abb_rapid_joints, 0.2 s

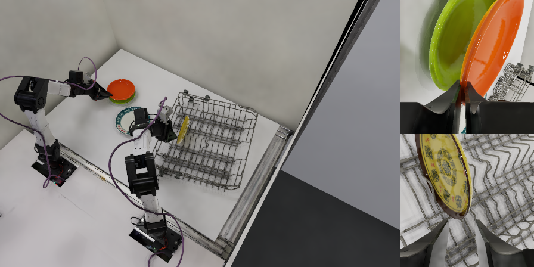R joints 43 103 74 -31 50 28, 374 -129 134, 76 -35 -55, -18 -93 33, 31. L joints 21 109 54 10 32 -60, 440 349 55, 75 -28 -60, 55 -26 80, 6. Camera -151 -598 1257, 45 28 -85, 53 -85 0
T_ROB_R: MoveAbsJ [42.6,102.7,73.9,-30.5,50.4,28.2], vmax, fine, tool0;
T_ROB_R: g_MoveTo 30.6;
T_ROB_L: MoveAbsJ [20.6,108.7,53.9,9.7,31.6,-59.8], vmax, fine, tool0;
T_ROB_L: g_MoveTo 5.7;

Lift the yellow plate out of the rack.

T_ROB_R: MoveAbsJ [38.7,107.0,78.4,-30.6,50.0,28.3], vmax, fine, tool0;
T_ROB_R: g_MoveTo 31.7;
T_ROB_L: MoveAbsJ [20.4,112.0,55.6,10.0,31.2,-59.8], vmax, fine, tool0;
T_ROB_L: g_MoveTo 0.0;
